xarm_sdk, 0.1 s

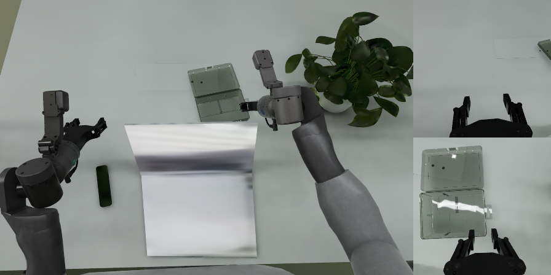R 542 -144 109, 46 14 -88, 22 -97 -4, 31. L 448 299 178, 78 0 -63, 3 -100 5, 60. Camera 147 3 858, 36 -2 -93, 0 -100 2
right.set_servo_cartesian([541.7, -143.9, 109.4, -177.2, -28.5, 11.5])
right.set_gripper_position(362)
left.set_servo_cartesian([448.3, 299.5, 177.5, 175.9, -50.9, 5.2])
left.set_gripper_position(710)

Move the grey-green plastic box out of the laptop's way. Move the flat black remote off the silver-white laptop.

right.set_servo_cartesian([525.1, -149.4, 102.7, -179.7, -18.2, 12.7])
right.set_gripper_position(352)
left.set_servo_cartesian([416.0, 304.9, 162.3, 176.2, -45.3, 6.9])
left.set_gripper_position(701)
